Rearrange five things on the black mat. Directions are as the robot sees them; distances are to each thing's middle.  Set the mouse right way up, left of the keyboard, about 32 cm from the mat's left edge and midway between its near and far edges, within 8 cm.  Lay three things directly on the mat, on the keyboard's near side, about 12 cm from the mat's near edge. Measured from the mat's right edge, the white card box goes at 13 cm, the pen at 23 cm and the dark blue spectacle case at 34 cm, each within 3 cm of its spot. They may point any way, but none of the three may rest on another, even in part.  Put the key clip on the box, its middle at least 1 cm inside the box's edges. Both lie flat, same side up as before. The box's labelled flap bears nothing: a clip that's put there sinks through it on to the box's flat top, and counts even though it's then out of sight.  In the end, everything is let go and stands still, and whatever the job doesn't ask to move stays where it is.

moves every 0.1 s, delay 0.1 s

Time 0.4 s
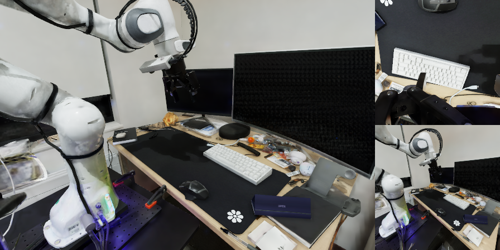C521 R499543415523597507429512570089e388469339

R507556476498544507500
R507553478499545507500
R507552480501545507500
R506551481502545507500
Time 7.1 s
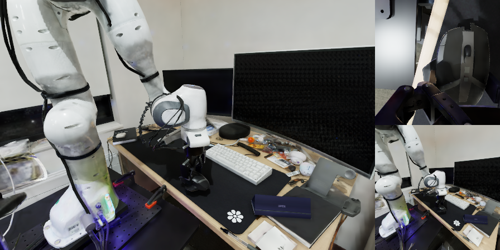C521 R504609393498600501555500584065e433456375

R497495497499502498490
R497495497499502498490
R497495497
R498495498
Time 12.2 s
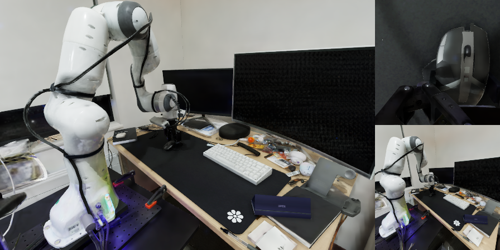C521 R476620488500600500435500576065e446470414

hold
hold
R500500499500500500525
R500500499500500500525
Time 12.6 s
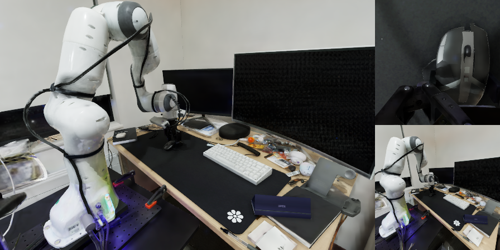C521 R476620488500600500435500576065e446470414

R499500499500500500525
R499500499500500500518
R499489500500500500509
R499479500
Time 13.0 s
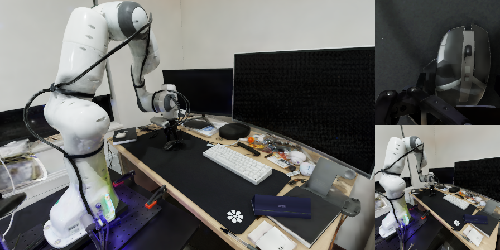C521 R476620488500600500435500576089e446470413

R499460498
R499444495
R508434480499503501493
R517429465499506502493
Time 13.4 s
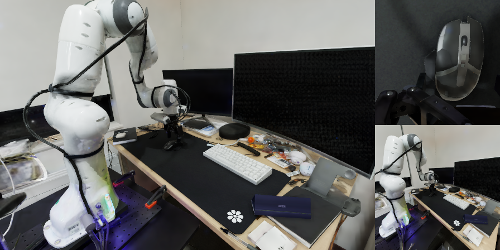C521 R478612489501600501435499576088e443467409

R529442445499509502495
R537457430499511502500
R541475421499512502500
R542487418500513502500
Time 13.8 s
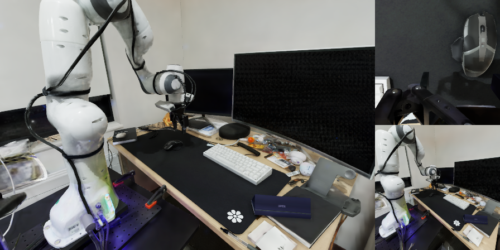C521 R489596478500600502441499581082e438460397

R541493420500514502500
R541495422501514502500
R541495426502515502500
R542495428502515502500
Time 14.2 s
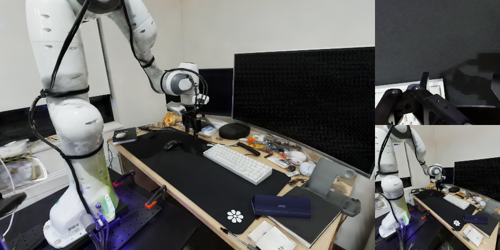C521 R505594455499600502454498589083e437458389

R542495429502516501500
R542495431502516501500
R542495432503516501500
R543495433503516501500
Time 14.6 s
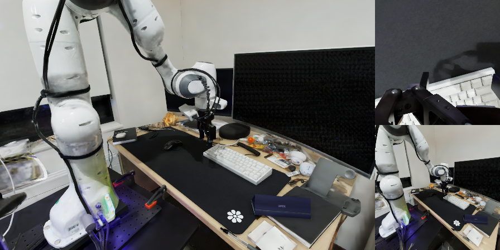C521 R520593433499600504468496595083e439458384

R546495435503516501500
R548496436503516501500
R550498437503516502500
R550500437502515503500
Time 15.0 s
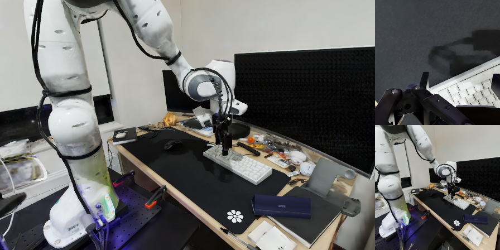C521 R535591412502600507485494599083e442458381

R551502437502515504500
R552503437502514504500
R552505438502513503500
R552507439502512503500
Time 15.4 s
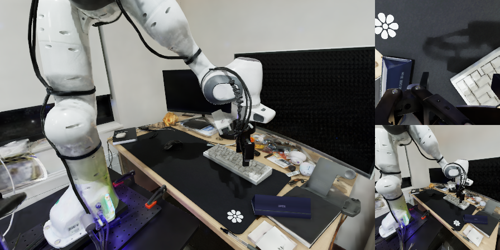C521 R550591392503600508500492600083e450461380

R547509446502510503500
R543511452502509504500
R536512462502507503500
R530513470502506503500
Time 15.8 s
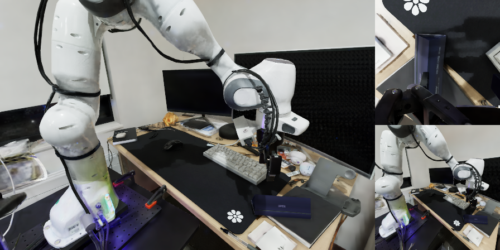C521 R564592374504600508511491599083e460466379

R524513477502504503500
R520512481502502503500
R513508488503501503500
R507505494503501503500
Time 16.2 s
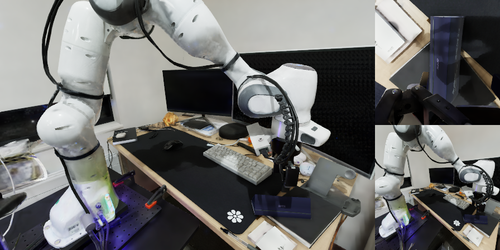C521 R571595366504600508514491599083e467470378

R503502499503501503500
R501500501503501502500
R499500502503501502500
R498500502502501502500
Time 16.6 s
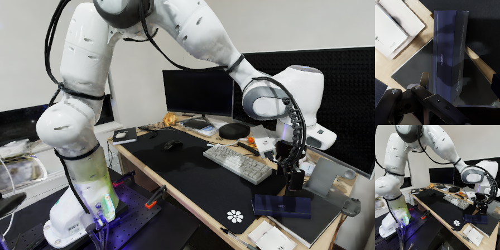C521 R573596364503600509514491599083e469472378

hold
hold
hold
hold
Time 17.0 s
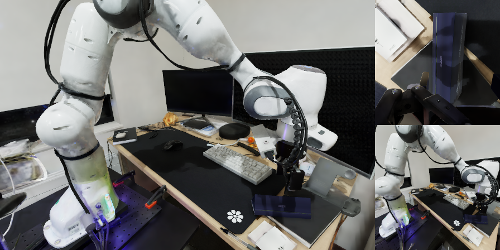C521 R572596365502600510515490598083e469472378

hold
hold
hold
hold
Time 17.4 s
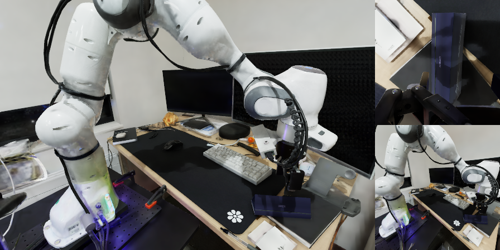C521 R572597365501599510515490598083e470472378

hold
R501513501
R502526502
R502540502500499500500
R504549500
R505548498
R506543497
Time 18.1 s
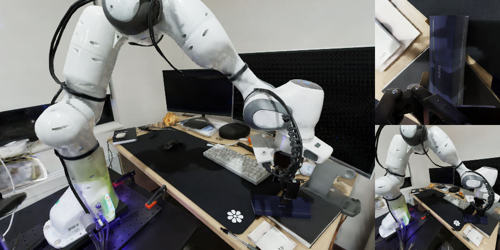C521 R571607366500599511515489598083e474476378

R506533497
R507525498
R506518498
R506513498
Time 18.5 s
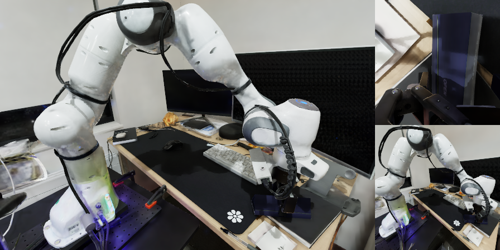C521 R571617366499599511515489598083e479481378

R505508498
R505504498
R505501498
R505500498
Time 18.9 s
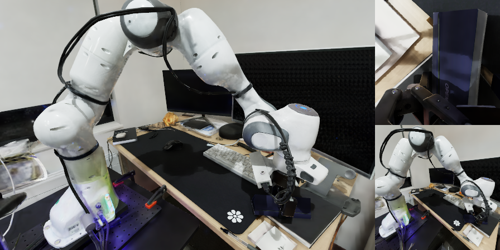C521 R572620366499599511515489598083e481483378

R504500498
R503501498
hold
hold
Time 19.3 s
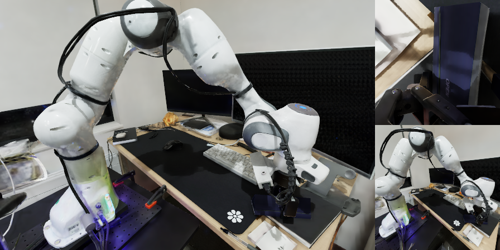C521 R573620366501599510514489598083e481483378

hold
hold
hold
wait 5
R498499500500500500460
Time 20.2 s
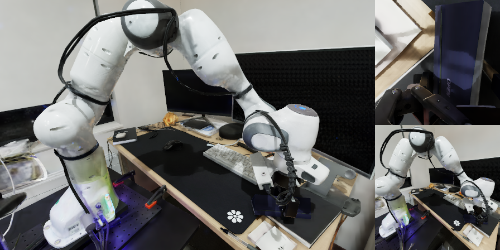C521 R573620365501599510514490598083e481483378

R498499500500500500460
R499499500500500500460
R498500501500500500460
R497502503500500501460
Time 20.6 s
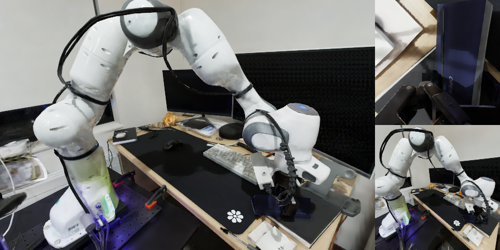C521 R574620365502599510514490598060e481483378

R497502503500500501460
R497493503500500501460
R497484503
R497472503
R497460502
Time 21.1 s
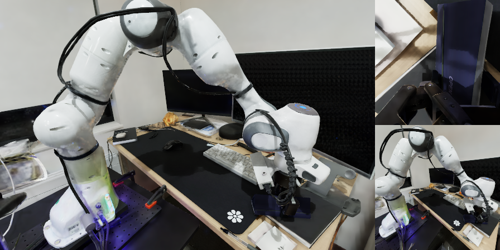C521 R574619365502599510514489598060e480482378

R497453501
R495451498
R494462496
R493474495498502502490
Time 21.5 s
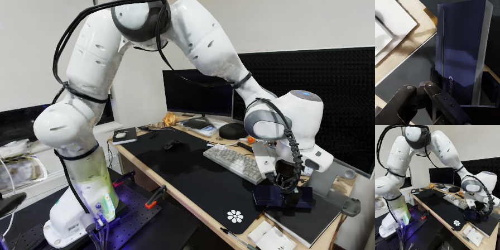C521 R575610367503599512512487598060e477478378

R493485495498502502490
R493491494497502502490
R494492494497502502490
R496491494497502502490
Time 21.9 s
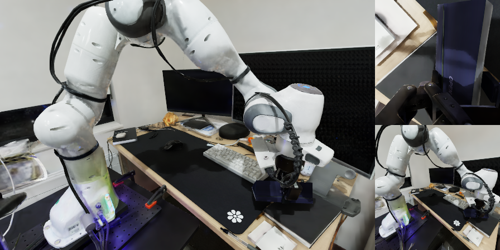C521 R574607367503599513512487598060e475476377

R497491496498502502490
R498492498
R499495499
hold
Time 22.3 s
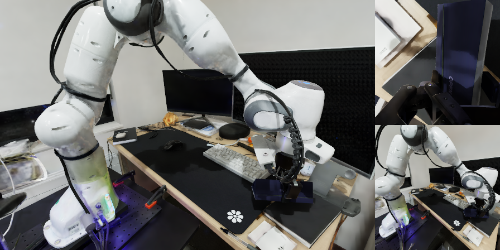C521 R573605366501599511514489598060e474476378

hold
R500502500
R501502500
R501502500
R501502500
R501502500
R501502500
R501502500
R501502500
R489500510500498500490
R478499520500496499490
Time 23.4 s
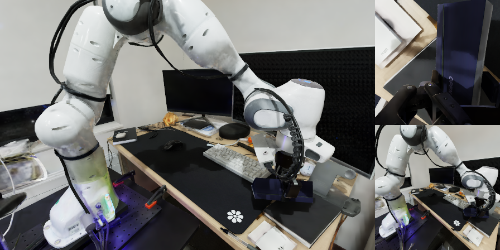C521 R572604366501599511515489598060e473475378

R461496534500491499490
R449491544500487498490
R438488552501482498490
R431486556501479497490
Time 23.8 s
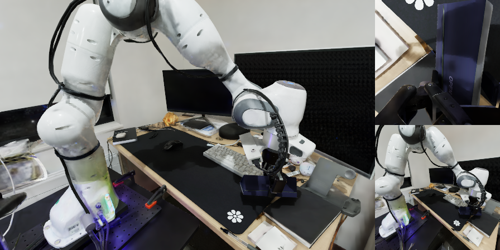C521 R563606375498600510507491599060e468472380

R427487556502476497490
R426488555502474496490
R426490554502472496490
R427491553502471496490
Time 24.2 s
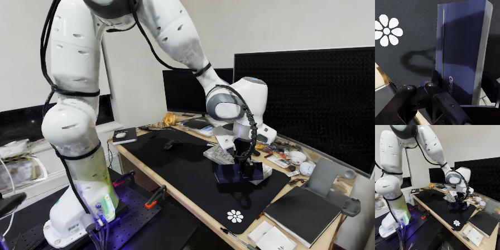C521 R543605393495599509485490598060e456464382

R428491553502471496490
R430491553502471496490
R431493552502473496490
R433494551502474496490
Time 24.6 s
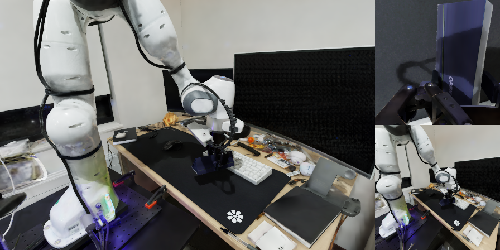C521 R522604410492599508459489590060e445459382

R441504545502477496490
R449513538502480496490
R466523524502484497490
R480530514502488497490
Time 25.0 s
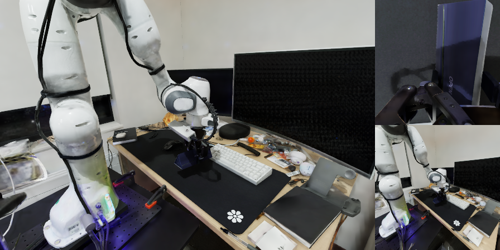C521 R504607425491599507440489579060e438457384

R494531506502493498490
R501531503502496498490
R504527503502497499490
R505523504502498499490
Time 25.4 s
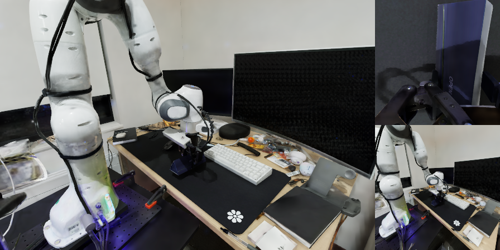C521 R499615426492599506435490575060e442459388

R506517505502498498490
R508512506502498498490
R508509506502498498490
R508508505502499498490
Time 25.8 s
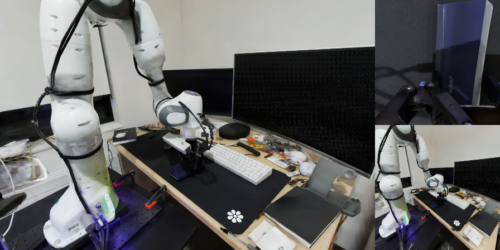C521 R498620426491599506434490574060e446461391

R507507505502499498490
R507507505502499498490
R507506505502499498490
R507504505503499498490
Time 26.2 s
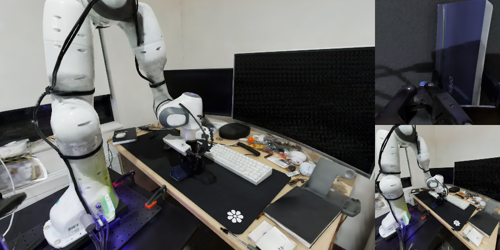C521 R499621426492599506434490575060e447462392

R507503505503499499490
R507502504502499499490
R508501503
R507501503
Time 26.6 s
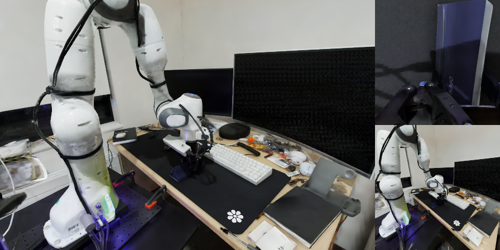C521 R499622427492599506434490574060e448462392

R506501502
R504502501
R503501500
hold
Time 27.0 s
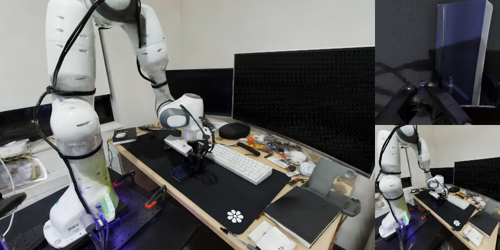C521 R500622427492599507433489574060e449462393

hold
hold
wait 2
R499499500500500500522
R499499500500500500522
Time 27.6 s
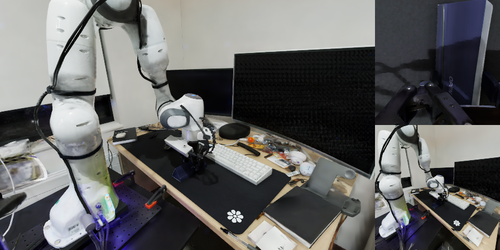C521 R500622427492599508433489574060e449463393

R499499500500500500522
R499499500500500500516
R499488500500500500507
R499477500
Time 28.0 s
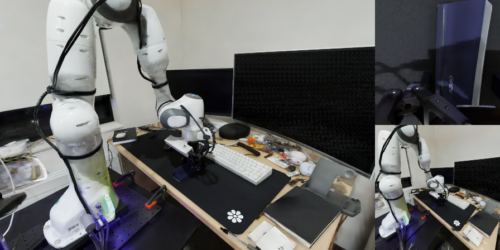C521 R501622427492599508433489574082e449462392

R499458498
R498443495500502500500
R504434475499511500460
R508432456498520500460
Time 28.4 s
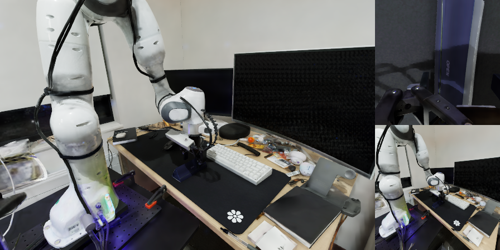C521 R503613428493599509433489574081e442459388

R512447433497529500460
R515462418496535500460
R516479412496540500468
R517491412495543501477
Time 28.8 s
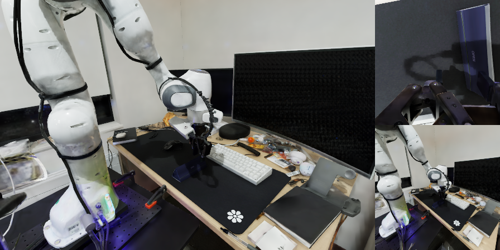C521 R511598411498600509456491589046e430455376

R518498414495545502487
R520500415495546502500
R523501416495546503500
R527501416495546503500
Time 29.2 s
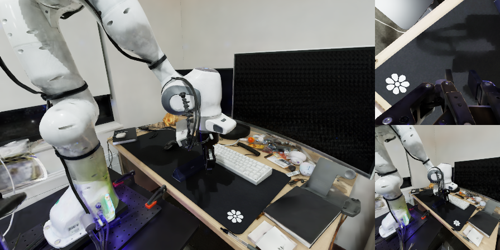C521 R518596385502600507499493600028e428455372

R529505417495544504500
R530509417495542505500
R527513424496536505500
R525517431496531506500
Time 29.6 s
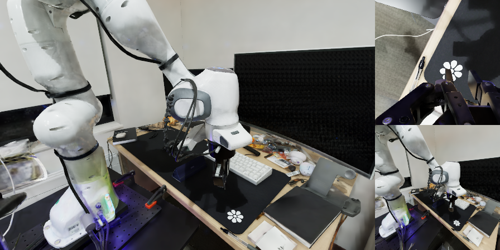C521 R526595361505600504542494591028e434456370

R520521445497524506500
R516524457498519505500
R513526469499513505500
R510525475499509504500
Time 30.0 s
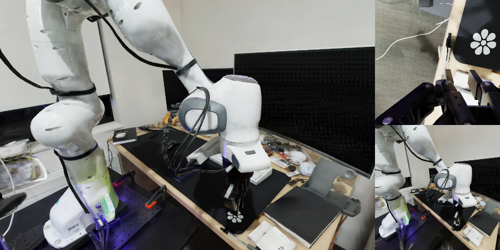C521 R532600344503600501561497579028e444459369

R508519483499505503500
R505512488499503502500
R503507493
R502503495
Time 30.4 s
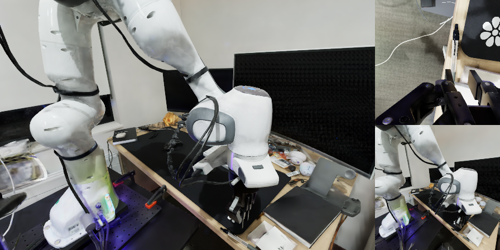C521 R534604340501600501566499576028e451461369

R501502496
R500502496
R500502496
R499502497
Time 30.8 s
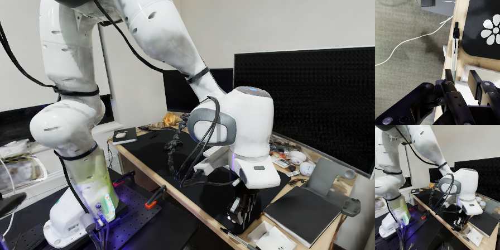C521 R535605339501600501566499575028e452461369

hold
hold
hold
hold
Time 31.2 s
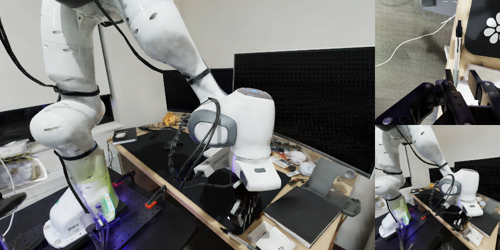C521 R534605338500600500566500575028e453462369

R500499502
hold
hold
hold
hold
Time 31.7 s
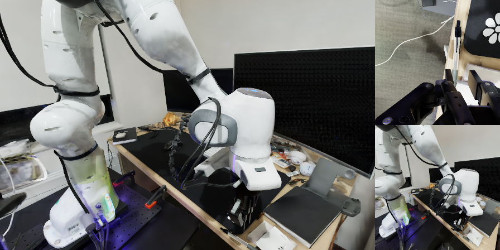C521 R535605339500600500566500575028e453462369

hold
R497509506500501500500
R495519511500502500500
R495528512
R496534510499503500500
R498533506
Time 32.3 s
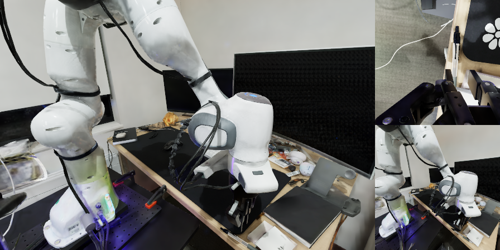C521 R534609341499600501567500574028e455463370

R499530504
R501524502
R502519502
R503514501
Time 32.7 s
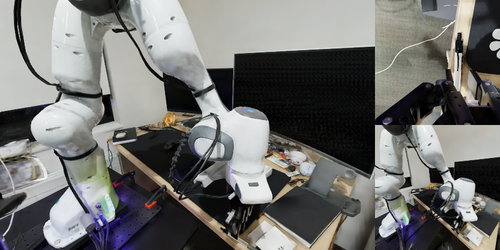C521 R532617342497600500568502573028e461466371

R504511500
R504510500
R504509499
R504509499
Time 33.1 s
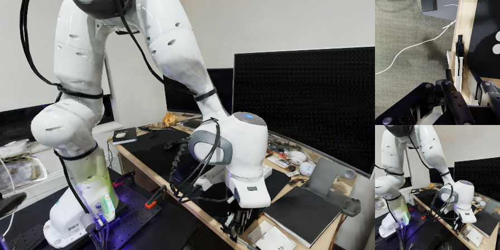C521 R532620342497600500568502573028e463468371

R504509499
R504507499
R504506499
R504504499
